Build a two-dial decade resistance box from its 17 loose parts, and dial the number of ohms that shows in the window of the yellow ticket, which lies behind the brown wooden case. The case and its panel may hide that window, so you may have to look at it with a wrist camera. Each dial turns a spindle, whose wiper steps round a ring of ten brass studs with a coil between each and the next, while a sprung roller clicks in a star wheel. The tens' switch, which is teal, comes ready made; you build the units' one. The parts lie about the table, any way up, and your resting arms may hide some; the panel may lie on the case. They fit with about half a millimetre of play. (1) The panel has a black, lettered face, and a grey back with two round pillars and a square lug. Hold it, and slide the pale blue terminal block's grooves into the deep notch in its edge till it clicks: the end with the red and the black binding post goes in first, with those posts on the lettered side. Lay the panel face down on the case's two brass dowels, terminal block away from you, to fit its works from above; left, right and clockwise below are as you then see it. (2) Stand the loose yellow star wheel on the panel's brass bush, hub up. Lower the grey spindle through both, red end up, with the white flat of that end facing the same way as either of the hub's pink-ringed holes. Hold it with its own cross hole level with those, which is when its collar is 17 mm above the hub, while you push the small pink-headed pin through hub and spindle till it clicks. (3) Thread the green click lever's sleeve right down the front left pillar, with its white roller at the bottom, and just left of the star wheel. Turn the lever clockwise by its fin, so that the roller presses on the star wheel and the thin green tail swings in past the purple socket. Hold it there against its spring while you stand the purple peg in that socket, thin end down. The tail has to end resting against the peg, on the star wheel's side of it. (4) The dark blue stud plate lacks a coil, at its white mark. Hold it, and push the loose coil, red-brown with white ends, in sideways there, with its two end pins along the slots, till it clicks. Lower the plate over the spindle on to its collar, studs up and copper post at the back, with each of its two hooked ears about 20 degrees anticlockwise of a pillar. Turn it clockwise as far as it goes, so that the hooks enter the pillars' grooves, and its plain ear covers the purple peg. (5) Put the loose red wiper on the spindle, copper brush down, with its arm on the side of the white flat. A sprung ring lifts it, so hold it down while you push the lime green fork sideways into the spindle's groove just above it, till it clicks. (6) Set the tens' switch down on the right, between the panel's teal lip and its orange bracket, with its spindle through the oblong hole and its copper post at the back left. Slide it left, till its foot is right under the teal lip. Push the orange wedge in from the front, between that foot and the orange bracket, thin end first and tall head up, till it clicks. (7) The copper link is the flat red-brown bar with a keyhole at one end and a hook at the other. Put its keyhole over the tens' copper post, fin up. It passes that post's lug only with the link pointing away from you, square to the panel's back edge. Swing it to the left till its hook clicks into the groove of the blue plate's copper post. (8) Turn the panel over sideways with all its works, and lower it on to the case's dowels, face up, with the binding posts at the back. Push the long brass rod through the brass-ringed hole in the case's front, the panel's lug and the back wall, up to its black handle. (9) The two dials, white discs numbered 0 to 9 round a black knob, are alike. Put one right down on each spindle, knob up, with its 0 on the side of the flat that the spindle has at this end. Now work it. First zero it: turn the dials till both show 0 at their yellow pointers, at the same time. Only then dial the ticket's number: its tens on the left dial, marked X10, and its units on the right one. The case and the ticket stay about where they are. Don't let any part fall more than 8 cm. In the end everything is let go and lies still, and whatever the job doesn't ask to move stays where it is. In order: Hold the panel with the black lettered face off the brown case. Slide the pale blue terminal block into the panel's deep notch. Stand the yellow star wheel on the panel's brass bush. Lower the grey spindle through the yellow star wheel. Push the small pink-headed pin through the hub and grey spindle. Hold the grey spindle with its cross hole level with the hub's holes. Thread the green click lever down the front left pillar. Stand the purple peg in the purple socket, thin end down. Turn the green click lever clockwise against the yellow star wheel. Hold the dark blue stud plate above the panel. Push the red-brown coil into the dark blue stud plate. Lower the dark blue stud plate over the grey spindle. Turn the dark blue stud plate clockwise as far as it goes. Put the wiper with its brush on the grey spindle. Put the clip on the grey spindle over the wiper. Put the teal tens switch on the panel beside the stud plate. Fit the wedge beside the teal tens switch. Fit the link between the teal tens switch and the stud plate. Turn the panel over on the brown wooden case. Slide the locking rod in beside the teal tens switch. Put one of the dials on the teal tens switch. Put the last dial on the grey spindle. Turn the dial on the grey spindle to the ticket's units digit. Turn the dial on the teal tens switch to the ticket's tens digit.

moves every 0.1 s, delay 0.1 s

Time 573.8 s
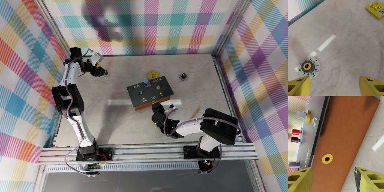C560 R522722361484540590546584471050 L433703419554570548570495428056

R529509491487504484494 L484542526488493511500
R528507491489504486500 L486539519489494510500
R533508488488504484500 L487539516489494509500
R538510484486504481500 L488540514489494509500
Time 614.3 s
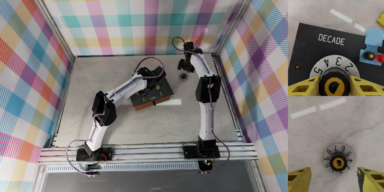C560 R573723432507594532596502474056 L496704381477588541585498552032

R500514482490500500500
R500510484492500500500
R500506489495500500500
R501502493
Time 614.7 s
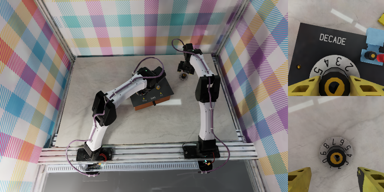C560 R573726429507596526597500474056 L495704381477588541585498552032

R501501496
R501501497
R500501498
hold
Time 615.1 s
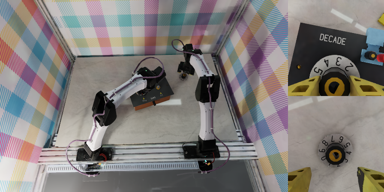C560 R573727428507597524597500474056 L495704381477588541585498552032

L501499500
R500497501 L501499500
R500497501
R500496501
R500496502
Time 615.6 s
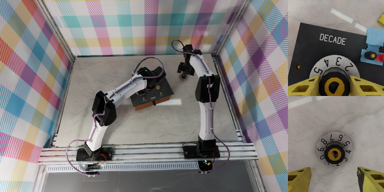C560 R573728427507597523597499474056 L495704381477588541585498552032

R500495502
R500495502
R500501504 L501501499
R501508505502500499500 L501503499501500500490
R501514506 L500505499
R501517508503500499500 L500506500
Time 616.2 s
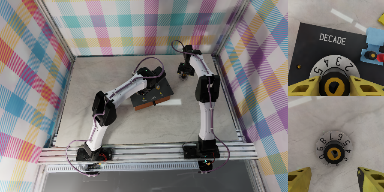C560 R573729426507597522597499474056 L495704381477588541585499552032

R501516512504500500500 L501505501
R501515512504500500500 L502502502
R501513512504500500500 L502503502
R501515510503499500500 L501503502
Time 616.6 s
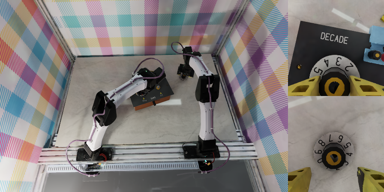C560 R574732427507597523597499474056 L495706380476588540585500552032

R501517509 L501503502
R501516509 L502502502
R501516509501499499490 L502501502
R500519508501500499490 L501500502
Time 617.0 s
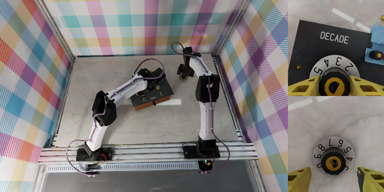C560 R574733428507597525597500474054 L495707380476589540585500552032

R500519507500500500494 L501500502
R500518506
R500517505 L501499501
R500516505 L501497501
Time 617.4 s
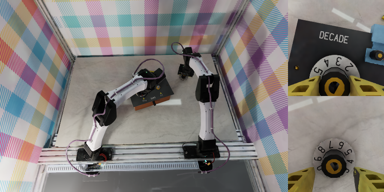C560 R574733429507596526597500474047 L495708380476588540585500552032

R500515505 L500496501
R500515505 L500495500
R500513504 L500495500
R500507503 L499495500
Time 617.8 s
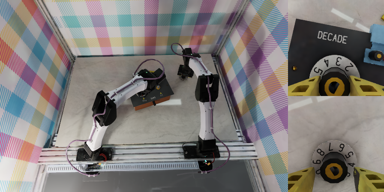C560 R574736429507597525597499474047 L495708381477588540585499552032

R499500503 L499495500
R500498502 L499495500
R500498501 L500497500
hold
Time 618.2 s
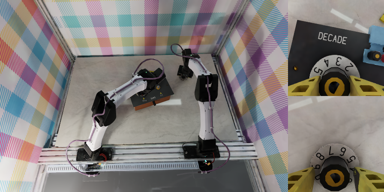C560 R574738430507596525597500474047 L495707381477588541585498552032

hold
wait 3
R500500499500499499495 L500502500
R500500499499499499495 L501502499
R500500499499499499485 L501503499
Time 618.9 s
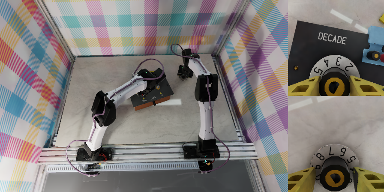C560 R574738430507596525597500474044 L495707381477588542585498552032

R500500499499499499488 L500504499
R500500499499500499464 L500505500
R500500499499500500468 L500506500
R500500499500500500469 L500506500
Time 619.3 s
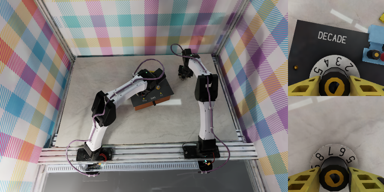C560 R574738430507596525597499475032 L496707380477588542586498552032

R500500500500500500469 L500507500
L500506501
L501505501
L501503501
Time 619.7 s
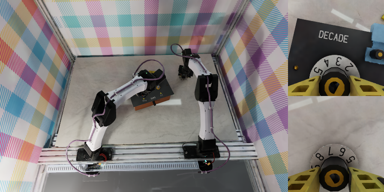C560 R574738430507596525597500475032 L495708380476588541586499552032

L501503501
L501503501
L501503501
L501503501
L500502500
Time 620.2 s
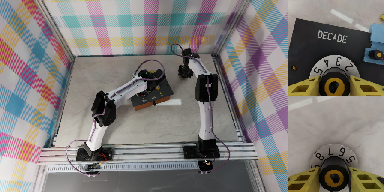C560 R574738430507596525597500475032 L496708380477588541586498552032

hold
hold
hold
hold
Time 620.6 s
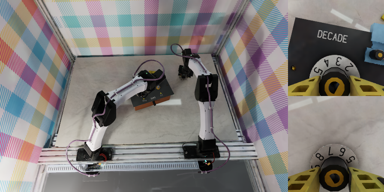C560 R574738430507596525597500475032 L496709380477588541585498552032

R500498500 L500502501
R500495500 L499504501
R500491500 L499506501
R500487500 L499507501
R500485499 L500506500
R500484498 L500504500
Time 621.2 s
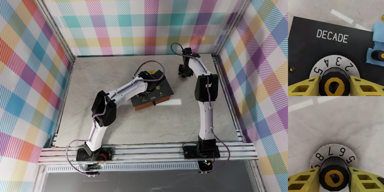C560 R574736431507596526597500475032 L495710381476588542585498552032

R500484498 L500503501
R500489497
R500490496 L500502500
R500489496 L499502500
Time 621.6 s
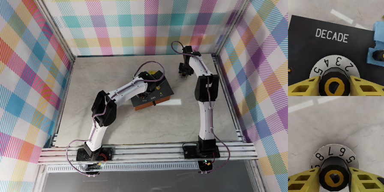C560 R574732431507596526597500475032 L495711381476588542585498552032

R500486498 L499502500
R500484499 L499502500
R500488498 L499502500
R500494496 L499502500
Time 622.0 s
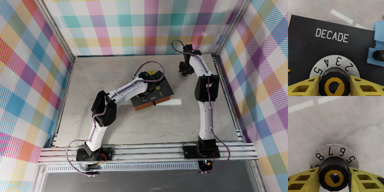C560 R574729431507596527597500475032 L495711381477588542585498552032

R500496496 L499502500
R500496497 L499502499
R500496498 L500502499
R500496498 L501502499
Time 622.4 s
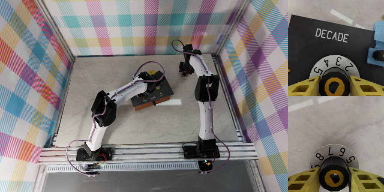C560 R574729431507596526597500475032 L495711381477588542585498552032

R500496499 L501502500
R500496499 L500502500
R500495500
R500496501 L501502499
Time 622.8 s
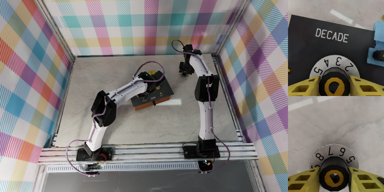C560 R574730430507597525597499475032 L495711381477588542585498552032

R500495501 L501502499
R500495501 L501502499
R500496501
R500496501 L501502500
R500497501
R500497501
R500497501
R500497501
R500497501
R500497501
R500497501
R500497501
R500497501
R500497501 L500501500500502500490
R500497501 L500501500500503500490
R500497501 L500501500500506500490
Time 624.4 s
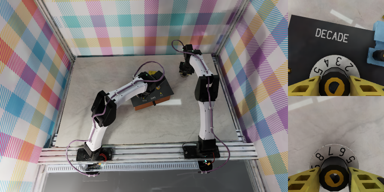C560 R574729430507597525597499475032 L495711381477588542585498552032

R500497500 L499501499500508500490
R500497501 L500501499500510500490
R500498500 L500501499499511500490
L501501499499512500490
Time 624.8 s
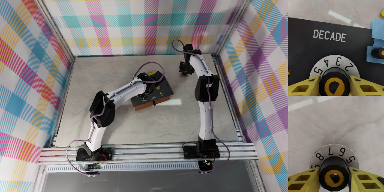C560 R574729430507596526597500475032 L496711381479587544589498545032

L500501499499512500490
L500501500499512500490
R500502499 L500501500499512499490
R500502499 L500501500499513499490
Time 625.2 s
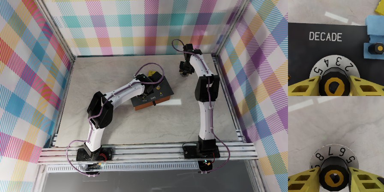C560 R574728430507596526597500475032 L496711381483587546593499537032

R500502499 L500501500499513499490
R500502499 L500500500498513500490
R500502500 L500500500498514500490
R500502500 L500501500499514499490
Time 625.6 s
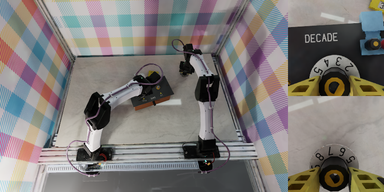C560 R574728430507596526597500475032 L496711381487587547596499527032

R500502500 L500501500499515499490
R500502500 L501501500499515499490
R500502500 L500501500499515499490
L501501500499516499490
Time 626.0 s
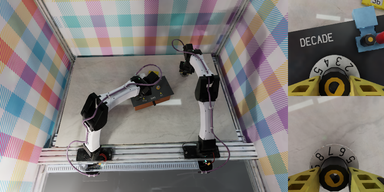C560 R574728430507596526597500475032 L496711381493587548599499515032

L501501500499517499490
R500502500 L501501500499517499490
L501501500499518499490
L501501500500519500490
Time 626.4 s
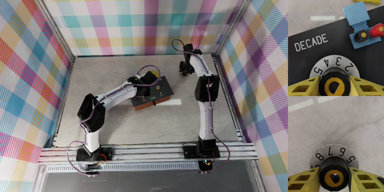C560 R574728430507596526597500475032 L496711381500588548600499501032

L501501500500519500490
L501501500500519500490
L501501500500519499490
L501501500500519499490
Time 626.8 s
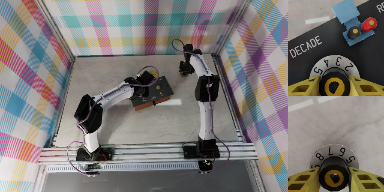C560 R574728430507596526597500475032 L496711381508588547599499485032

L501501500500519500490
L501501500500518500490
L501501500500518500490
L501501500501518499490
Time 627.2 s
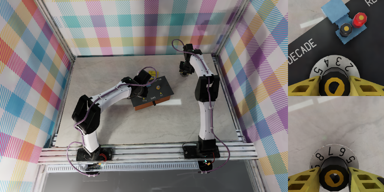C560 R574728430507596526597500475032 L496711380515588544595499470032

L501501500501518499490
L502501500501517499490
L501501500501517500490
L501502499501517500490
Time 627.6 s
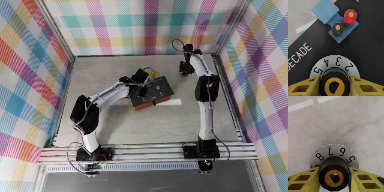C560 R574728430507596526597500475032 L497711380521589541590499456032

L502502500501517499490
L501502500501516499490
L501502499501516499490
L501502499501514499490
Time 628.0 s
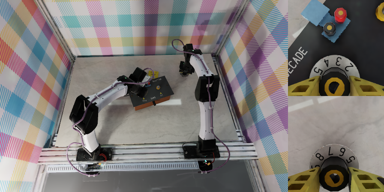C560 R574728431507596526597500475032 L497711380526589537583499444032

L501502500501513499490
L501502500501509499490
L501502500501506499490
L501502500501504499490
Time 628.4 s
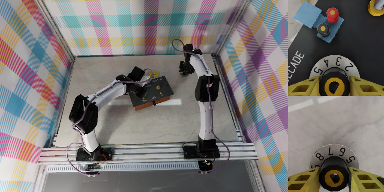C560 R574728431507596526597500475032 L497711380530589534577499436032

L501502500501503499490
hold
L501502500
hold
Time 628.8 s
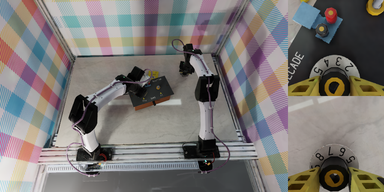C560 R574728431507596526597500475032 L497711380531589534575499434032

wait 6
R494496498500496499490 L500501500
R487490497500492499490 L500500500501500500490
R480483494499486499490 L500500500501500500525
R473476491499482499490 L500500500501500500525
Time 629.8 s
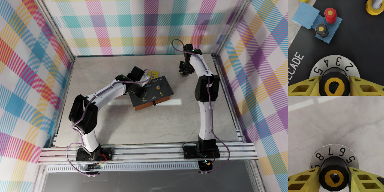C560 R573727430507596526597499477032 L497711380531589534575499434033

R466470487499477500490 L500500500501500500522
R463467482498474500490 L502496502
R462461479499472501490 L501491502
R461454478500471502490 L500488501
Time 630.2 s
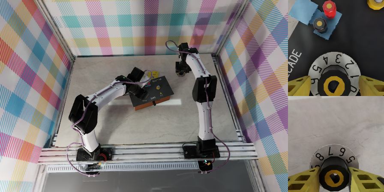C560 R565724428505597524600495497032 L496712379531589533575499434055

R461450476501470503490 L497482498
R461447475502470503490 L496477496
R463448473502470504490 L490470491502497499500
R463452471502470504490 L485462488502495498500
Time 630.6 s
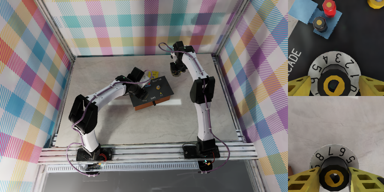C560 R555717423500597523597495524032 L496712379530590532575499434055

R464456470501470504490 L480461486502490496500
R465459468501470504490 L476466485501485494500
R466462467501470504490 L473478485499482495500
R467463466501470504490 L472487485498481496500
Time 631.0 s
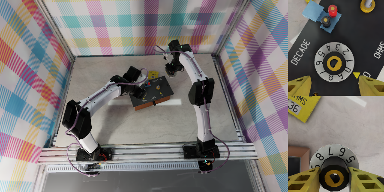C560 R545710417494598521587495549032 L493704375533587536578497438055

R468466464500470504490 L475490487498482496500
R469471462499470504490 L477489489499483496500
R469476461498470504490 L479486492500484496500
R470478460497470504490 L480486494501485496500
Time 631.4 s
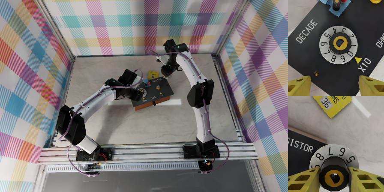C560 R536704410489598519570495571032 L488704371532588537585491448055

R472480459497470504490 L482488495501486497500
R474481459497471504490 L483489495501487498500
R478482461497474505490 L487489498501490498500
R480482463498476505490 L489489499502492499500
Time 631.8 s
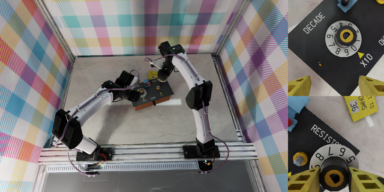C560 R528703402485598513549496587032 L485703369531587538588489455055

R483485466498479505490 L490490500502493500500
R484487468498481505490 L490490500502494500500
R488487474498486506490 L490490500502494500500
R490491479498490506490 L491490500502495500500
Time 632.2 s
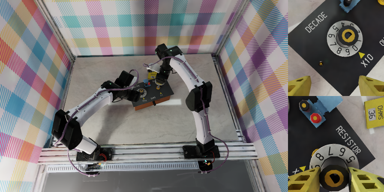C560 R524702395483598508532498595032 L484702369530587539589488457055

R492493482499493506490 L492492499501495500500
R492494484500494506490 L494496499501497500500
R491492487501494507490 L496499499
R489490491503495508490 L498501500
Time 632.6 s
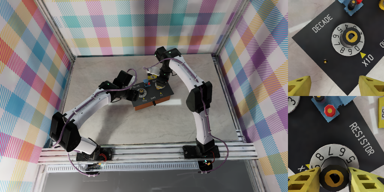C560 R525706391485599503527502596032 L482700369529586542591489460055

R489490493503496508490
R490492493503497507490
R490491493502497507490
R490491493502497507490
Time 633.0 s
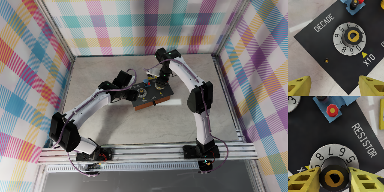C560 R524707391484599504526501597032 L482700369529586542591489461055

R490491493501497507490
R491491492501497506490
R491491492501497506490
R491491492501498506490
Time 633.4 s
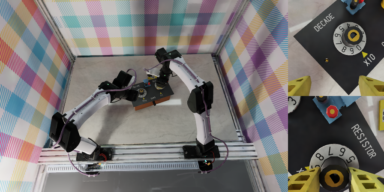C560 R524707391483598504525500597032 L482700369529586542591489461055

R492491493501498505490
R493491496501498504490
R496492499501499503490
R499495500
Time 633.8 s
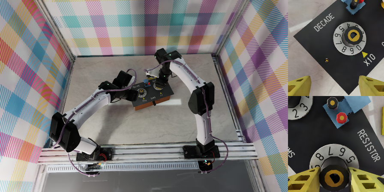C560 R522705389479598504523501597032 L482700369529586542591489461055

R501498501
R501498501
R501498501
R501498501
R501499501
R501499501
R501499501
R501499501
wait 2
R502501502
R503503503502501501490
R503505503
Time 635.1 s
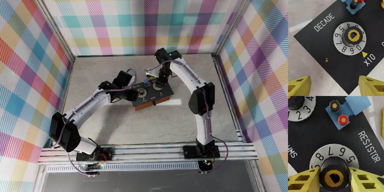C560 R522705389478597504523501597032 L482700369529586542591489461055

R501508501
R501510502
R501513501
R502511501
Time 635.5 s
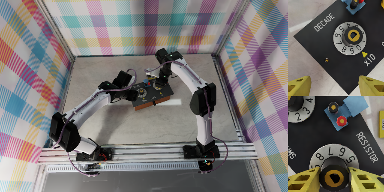C560 R521704389476597507523499597032 L482700369529586542591489461055

R502510500
R502507500
R502507500
R502507499
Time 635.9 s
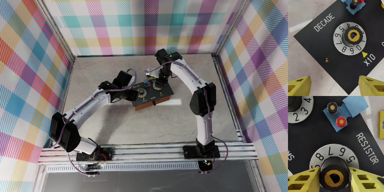C560 R521705390476597507523499597032 L482700369529586542591489461055

R502507499
R502506499
R502504500
R501503501
